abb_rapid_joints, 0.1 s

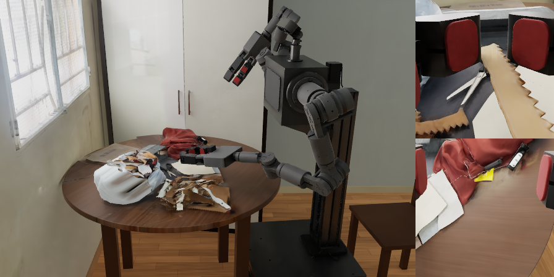R joints 141 29 -36 -116 -19 -122 -79, 190 -503 382, 58 0 -81, -52 -77 -37, 106. L joints -67 -100 151 -94 88 23 -64, 488 -110 112, 78 -60 -17, -62 -79 -6, 3. Camera 561 1777 880, -10 -93 -34, -99 10 0
T_ROB_R: MoveAbsJ [140.9,29.5,-36.2,-116.1,-19.5,-122.2,-79.2], vmax, fine, tool0;
T_ROB_R: g_MoveTo 106.0;
T_ROB_L: MoveAbsJ [-66.9,-100.4,150.8,-93.5,87.8,22.6,-63.5], vmax, fine, tool0;
T_ROB_L: g_MoveTo 2.6;

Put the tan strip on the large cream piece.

T_ROB_L: MoveAbsJ [-67.7,-101.1,150.8,-92.1,87.7,21.8,-63.7], vmax, fine, tool0;
T_ROB_L: g_MoveTo 0.8;
